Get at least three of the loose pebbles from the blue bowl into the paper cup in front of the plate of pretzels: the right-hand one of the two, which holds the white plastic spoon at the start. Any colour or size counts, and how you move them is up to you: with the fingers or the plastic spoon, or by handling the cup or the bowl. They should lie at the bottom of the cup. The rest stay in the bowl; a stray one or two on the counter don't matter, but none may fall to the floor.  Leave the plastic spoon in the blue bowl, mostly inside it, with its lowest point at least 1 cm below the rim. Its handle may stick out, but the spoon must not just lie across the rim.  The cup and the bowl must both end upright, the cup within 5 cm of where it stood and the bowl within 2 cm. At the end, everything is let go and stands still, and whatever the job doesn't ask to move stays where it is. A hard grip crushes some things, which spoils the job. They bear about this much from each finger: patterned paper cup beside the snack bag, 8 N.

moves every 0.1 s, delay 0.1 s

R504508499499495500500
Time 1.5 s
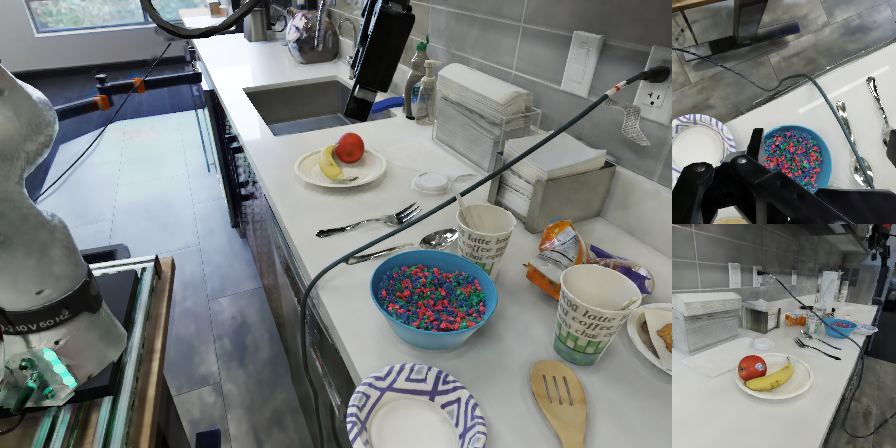C534 R503539360469592522510480597088e407468361

R508516499498490499500
R518534497496479498500
R527549496494469497500
R535558496493463497500
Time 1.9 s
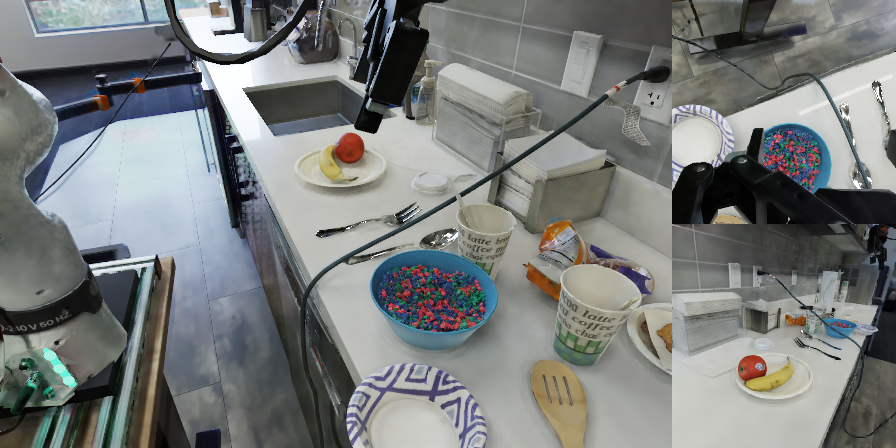C534 R505543359468593518499481598088e410469362

R539561496492460498500
R544557494492459497500
R547552492492458497500
R551544491492458497500
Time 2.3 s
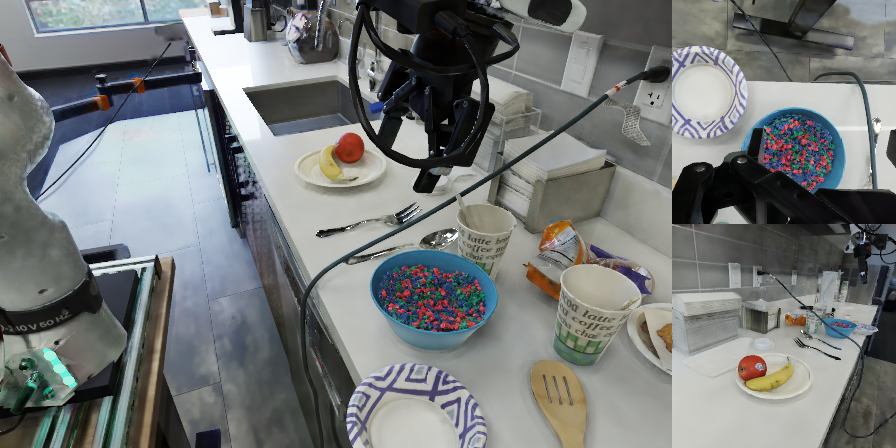C534 R515561359468595498461488591088e421471365

R555537490492458497500
R563530490493458497500
R568526490493458497500
R574520489493458497500
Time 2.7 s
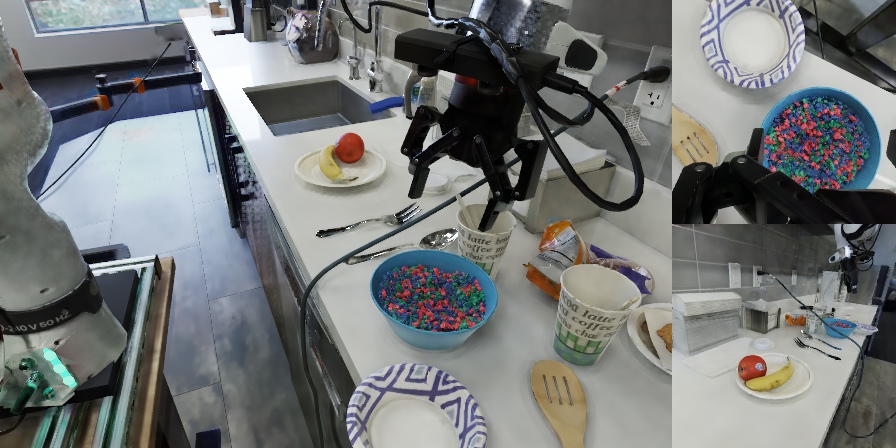C534 R530574356476595479426496567088e431475369

R579516488492459497500
R584511488492459497500
R587508488492459497500
R585506488493460497500
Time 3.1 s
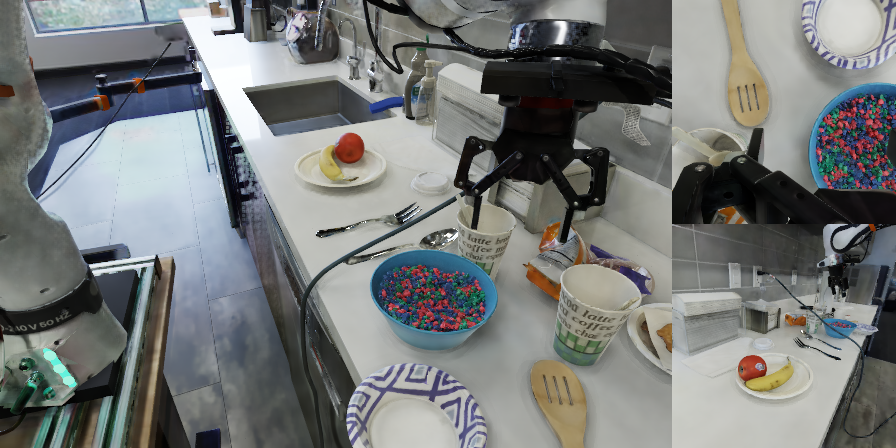C534 R548579354489594467407502536088e441480371

R581506488493463497500
R565504489495471498500
R550503491496479499500
R533500494498487499500
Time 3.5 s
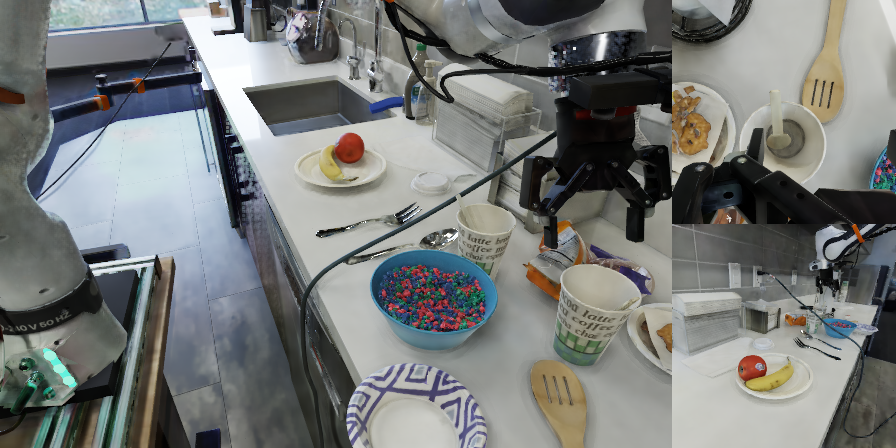C534 R570582351507591459400506497088e451488372

R522498496498492499500
R514497498499495499500
R510497499499497499500
R509498499
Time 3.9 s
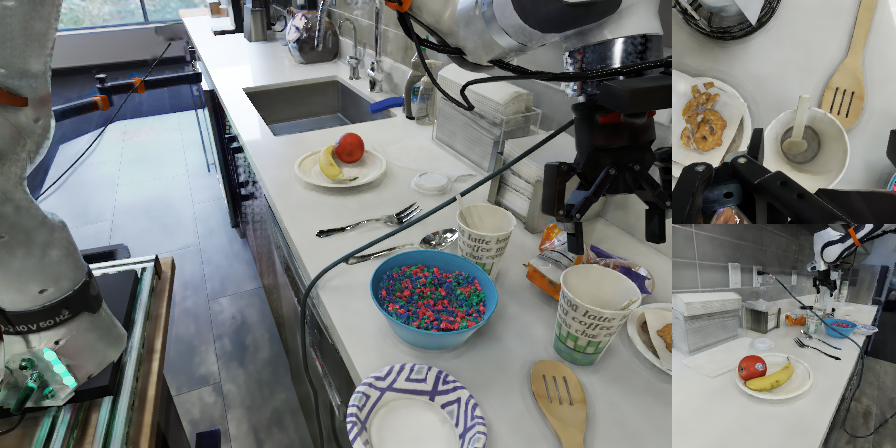C534 R575582350510591459401506490088e454490372

R508499498
R507500498
R505500498
R503500499
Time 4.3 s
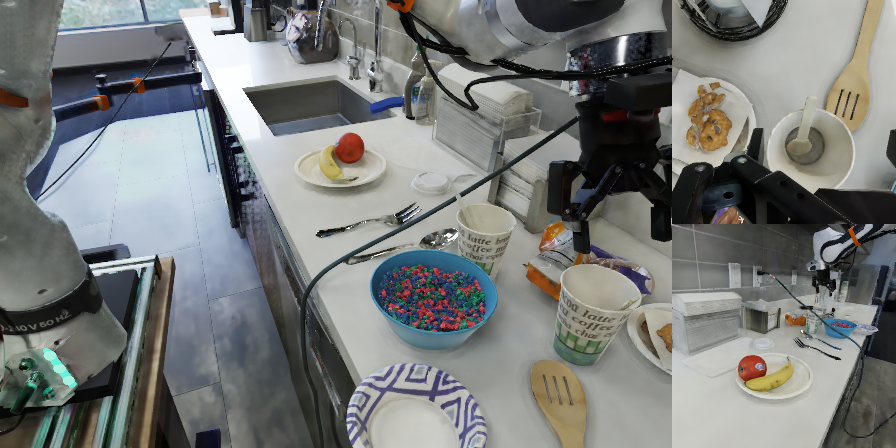C534 R577582349511590458401506488088e454490372

hold
hold
hold
hold
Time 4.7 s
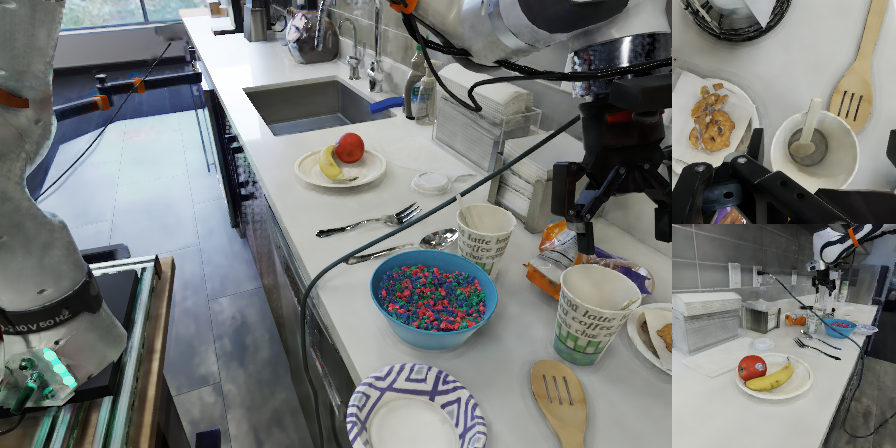C534 R578582349511590458401507488088e455491371

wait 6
R500510495500500500460
R501519490500500500460
R502527486500500500460
R502532484500501500460
